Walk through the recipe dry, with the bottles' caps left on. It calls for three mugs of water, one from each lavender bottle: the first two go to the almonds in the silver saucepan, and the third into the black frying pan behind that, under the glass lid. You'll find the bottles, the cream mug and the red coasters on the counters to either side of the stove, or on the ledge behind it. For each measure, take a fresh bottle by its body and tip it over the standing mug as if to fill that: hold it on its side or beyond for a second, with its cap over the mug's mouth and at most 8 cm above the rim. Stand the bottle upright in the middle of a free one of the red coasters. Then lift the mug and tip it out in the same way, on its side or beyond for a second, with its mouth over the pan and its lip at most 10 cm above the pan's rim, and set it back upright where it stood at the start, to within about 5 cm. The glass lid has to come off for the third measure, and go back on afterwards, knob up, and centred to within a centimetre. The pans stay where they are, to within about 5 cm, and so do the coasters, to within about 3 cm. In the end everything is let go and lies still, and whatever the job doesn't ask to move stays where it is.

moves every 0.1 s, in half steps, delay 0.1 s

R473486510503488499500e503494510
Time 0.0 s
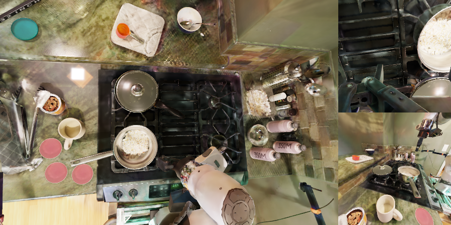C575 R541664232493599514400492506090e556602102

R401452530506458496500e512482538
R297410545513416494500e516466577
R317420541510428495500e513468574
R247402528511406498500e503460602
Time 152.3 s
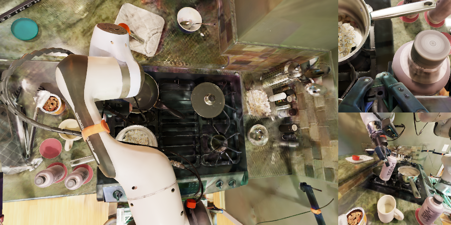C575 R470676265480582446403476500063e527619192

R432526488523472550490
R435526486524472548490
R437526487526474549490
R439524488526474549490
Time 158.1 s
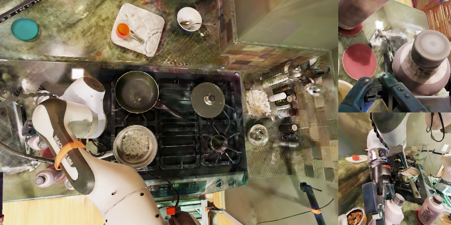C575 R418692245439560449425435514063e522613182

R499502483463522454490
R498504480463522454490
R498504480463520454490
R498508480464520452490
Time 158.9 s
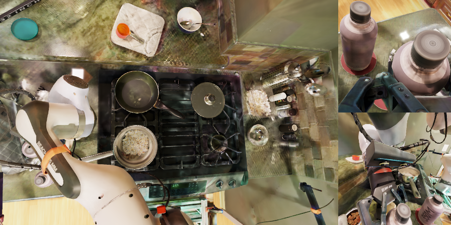C575 R416693238449561440416478549063e517617183

R496546486483510464490
R501550492486506472490
R505536498491504478490
R508530503495502484490
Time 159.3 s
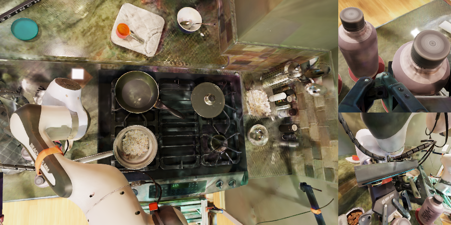C575 R414700234453562437417494555063e514620184

R507524504496500486490
R507520504498500487490
R505520504499500489490
R504520506499500489490
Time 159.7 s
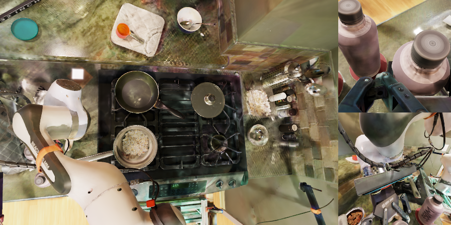C575 R415704234454562436417497556063e513621185

R504522506499500489490
R504524506501500490490
R504520508501500490490
R502514507501500492490
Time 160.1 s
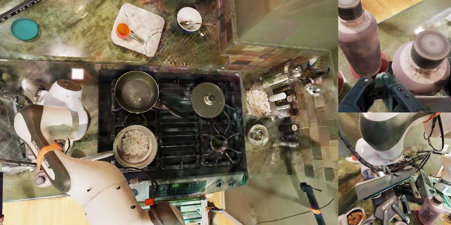C575 R415706234455562436417498556063e513622186

R502508507503500492490
R502506507503500492490
R502504507503500492490
R504504506503500492490
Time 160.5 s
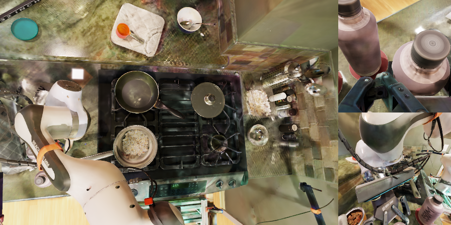C575 R415707234455562436417498556063e512622186

R502504505501500492527
R502502505500500494527
R501502503499500496527
R502500501499498497519
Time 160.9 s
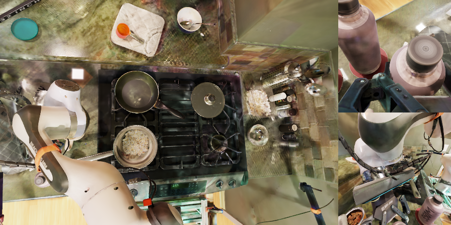C575 R415707235456564437417499556075e512623185

R503500497498498499509
R503500497
R503500497
R503498497
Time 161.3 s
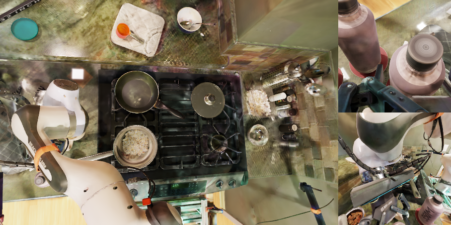C575 R415707235457565437417500556090e511623186

hold
hold
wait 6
R511482517
R523464533
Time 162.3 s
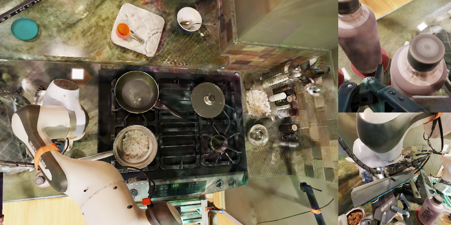C575 R415707235457564436417500556090e512623186

R540444556
R553430573504500499500
R563438574512494496500
R567450569520488492500
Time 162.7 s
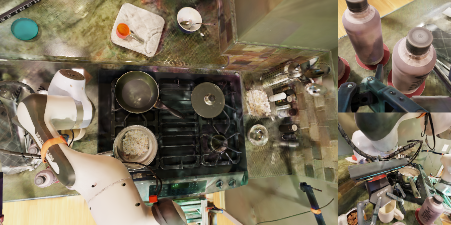C575 R421699243457564437417499555090e514623188

R558464554520486492500
R558476547526478492460
R564482547529474491460
R549490536523478493460
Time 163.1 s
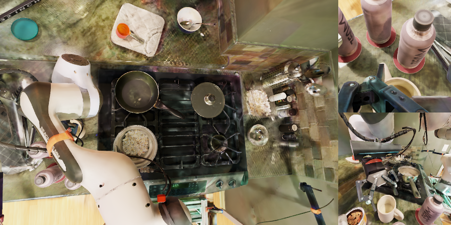C575 R432693252464573441413497549081e516623190

R553490537526476492471
R559492539527472490481
R545494530522478493492
R543494527522478493500
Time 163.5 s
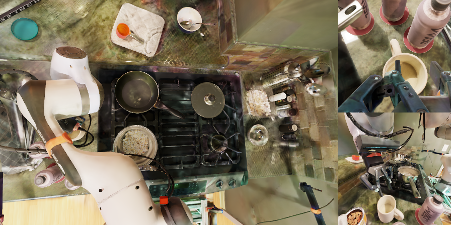C575 R440692258475581447408496539046e517623190

R542498527522476493500
R542500525522476493500
R528498516515482494500
R521506507512484496500
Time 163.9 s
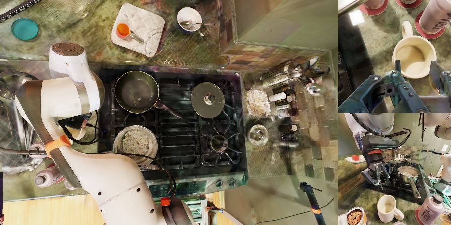C575 R447692263483587453404497529046e517623190

R516512503510486495500
R515518501510486495500
R511520499510488497500
R509522499508488496500
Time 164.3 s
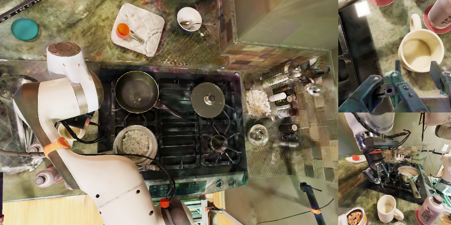C575 R450693264488589456403499524046e517623190

R508524501509490499500
R509526503509490499500
R508526503509490499500
R504520501506492500500
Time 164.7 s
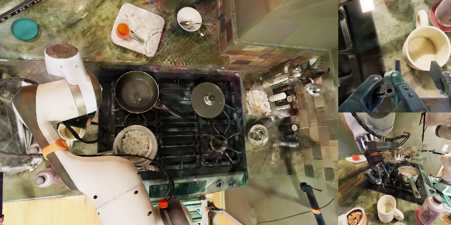C575 R452695265492590457402501520046e516623189

R500514500506494500500
R496512499506496502500
R496510499506496502500
R496510499506496502500
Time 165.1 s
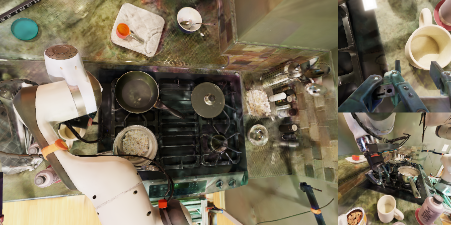C575 R453696265493591458402501518046e516623189

R497508497
R499502496
R501498496
R503494497
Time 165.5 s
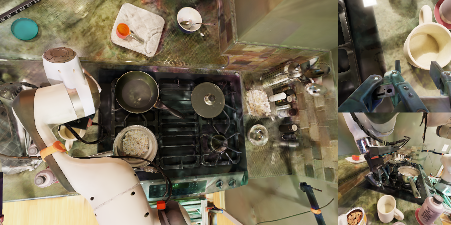C575 R452698265494591460401501517046e515622188

R503496499
hold
hold
hold
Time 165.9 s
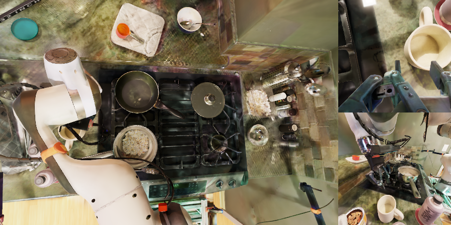C575 R453697264493591460401500517046e516621187

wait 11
R495528490
R493554478
R492574468
R496566467
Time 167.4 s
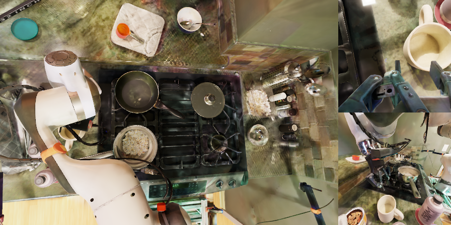C575 R451702263493592460402500517046e515621187

R501556466
R504544470
R503536472
R505528472
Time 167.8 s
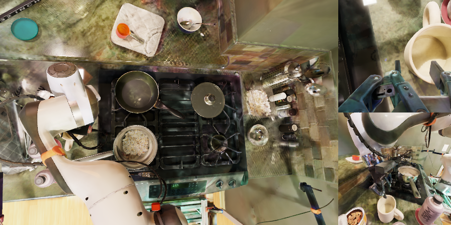C575 R450711260494592460401501517046e514621186

R505520474
R504512476
R504508476
R503504478
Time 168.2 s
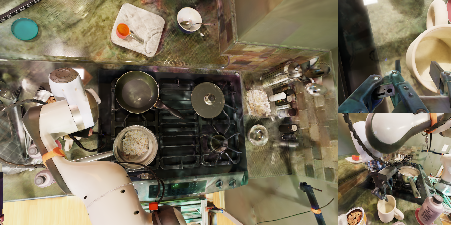C575 R450716259495592460401502517046e513621185

R503504478
R503504478
R503500480
R502494482
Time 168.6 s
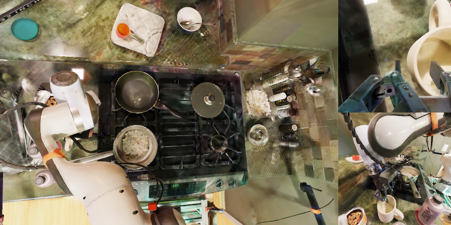C575 R450719257495592460401502516046e513621184

R503490484
R503486486
R502486488
R501490490
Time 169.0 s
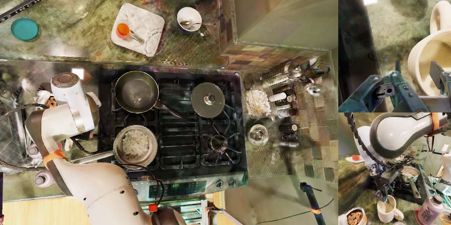C575 R451719256495592460401502516046e513620184

R498496493
R497502497499502502460
R496504501499502502460
R497504503500500500460
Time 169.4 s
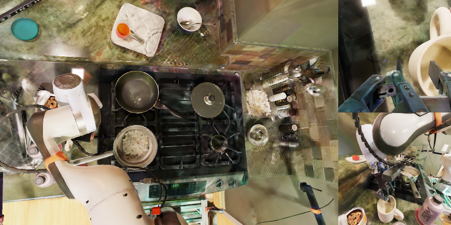C575 R451718255493591460401500517037e515618183

R497502503500500500468
R497502503500500500479
R499502504500500500489
R501502504500500500491
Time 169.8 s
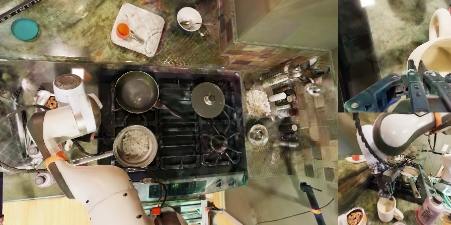C575 R451718255493591460402500517009e514618183

R501502504500500500491
R501502504500500500491
R501502504
R501502504
R499502504
R499502504
R499502504
R499502504
R499502504
R501502504
R499502504
R499502504
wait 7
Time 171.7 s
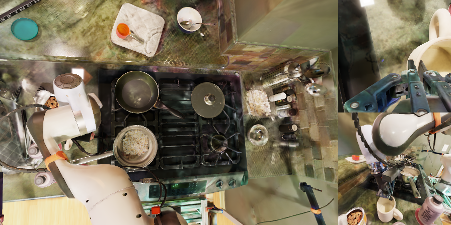C575 R450718255492591460402500517009e514618183

R502470501
R502440501
R524404510499506497491
R547372518499512496491
R580362532500522494491
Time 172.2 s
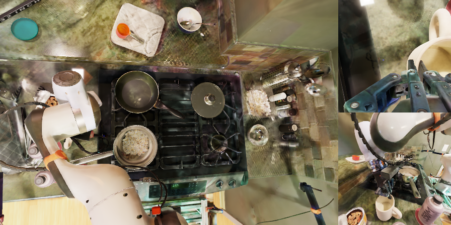C575 R451714258492591460402499518009e515618183

R607364541501530492491
R612384536501530492491
R606404530501528490491
R594420522499526489491
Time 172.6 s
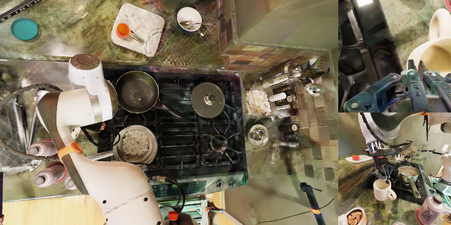C575 R464699267489592463405500530009e520615184

R566438506499520489491
R561442506502518488491
R566440510503520484491
R577434516504522482491
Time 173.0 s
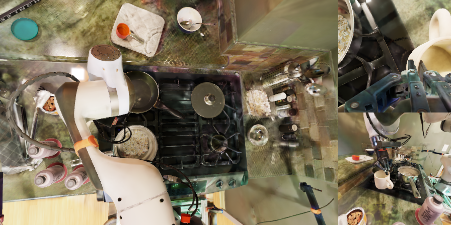C575 R475693272488593465408503539009e524613184

R567436508503520484491
R572434512507520479491
R575434515511522474491
R571438514512522472491
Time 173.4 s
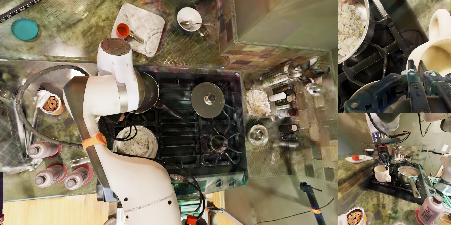C575 R484689278492595469412508548009e526612184

R569438515515522467491
R569438515520522460491
R559440512522522455491
R550444509525520451491
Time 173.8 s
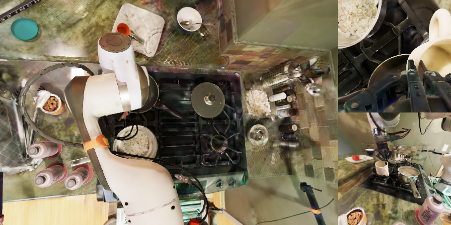C575 R495684283505597478419517557009e526612183

R540448505525520451491
R536452506528518450491
R533456509528518448491
R532460511530516449491
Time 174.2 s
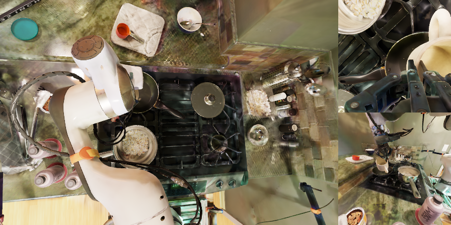C575 R500680286526596487429528565009e523612181

R532464513530516449491
R532466513531516447491
R533468514531516447491
R533466514531516447491
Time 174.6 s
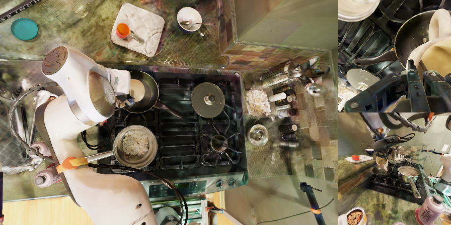C575 R503679288548588497441535573009e517614179

R536466512531516447491
R536466512531516447491
R539466511531514445491
R537468510531514445491
